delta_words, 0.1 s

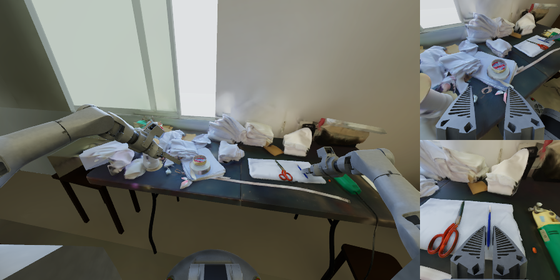R 542 559 687, -1 71 70, 100 1 0, 20. L -193 452 661, 44 74 50, 75 0 -66, 97. Base. Camera 592, 0 46 89, 100 0 0

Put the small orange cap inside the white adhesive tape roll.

R up 8 away 1 tipaway 0 open 1 L right 0 open 1 B500500500
